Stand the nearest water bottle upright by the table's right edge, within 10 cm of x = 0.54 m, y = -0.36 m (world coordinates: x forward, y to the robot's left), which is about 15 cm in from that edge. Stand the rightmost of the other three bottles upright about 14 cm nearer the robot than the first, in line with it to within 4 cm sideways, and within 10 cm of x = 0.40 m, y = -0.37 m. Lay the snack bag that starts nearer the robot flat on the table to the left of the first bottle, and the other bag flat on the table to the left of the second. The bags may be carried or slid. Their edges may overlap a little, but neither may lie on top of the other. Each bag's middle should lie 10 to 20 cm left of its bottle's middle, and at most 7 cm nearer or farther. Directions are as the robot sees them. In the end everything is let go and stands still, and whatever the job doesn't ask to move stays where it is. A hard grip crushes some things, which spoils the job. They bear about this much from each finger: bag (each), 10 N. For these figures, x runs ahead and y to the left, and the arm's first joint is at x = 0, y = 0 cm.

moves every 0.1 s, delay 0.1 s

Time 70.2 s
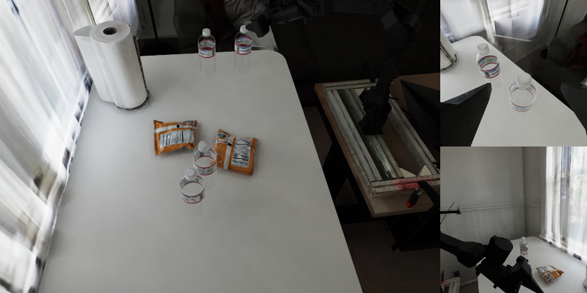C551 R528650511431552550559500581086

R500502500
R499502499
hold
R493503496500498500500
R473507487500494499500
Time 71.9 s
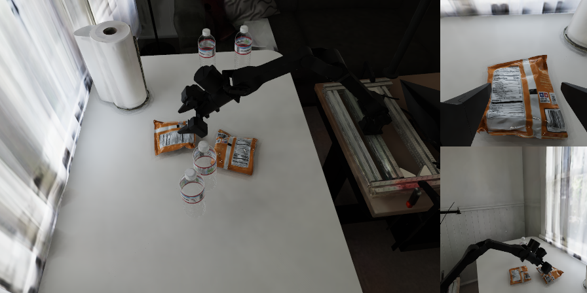C551 R464691426421561494493500600086

hold
hold
hold
hold
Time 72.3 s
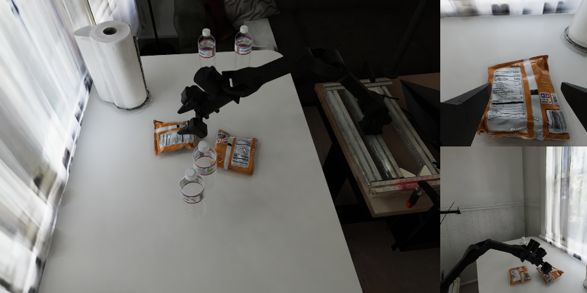C551 R464691427421561495493500600086

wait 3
R496504499
R492511497
R489513496
R488515497
R488515496
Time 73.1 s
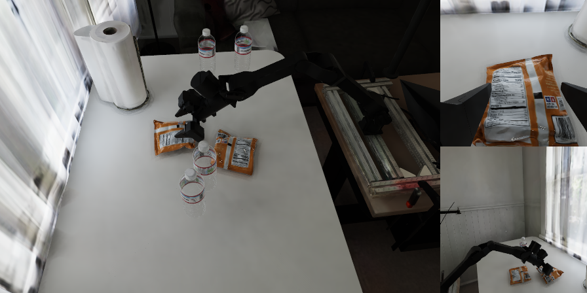C551 R460696426421561495493500600086

R488513497
R489514497
R489515497
R491511497
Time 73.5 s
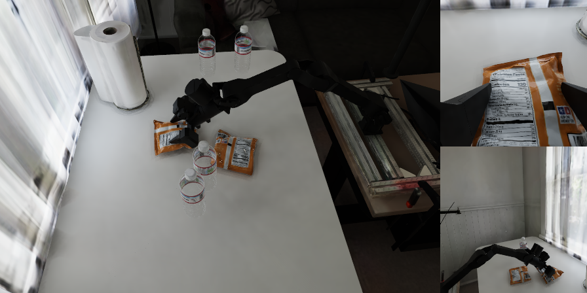C551 R455702425420560495493500600086

R493508497
R493508497
R496507498
R499505498
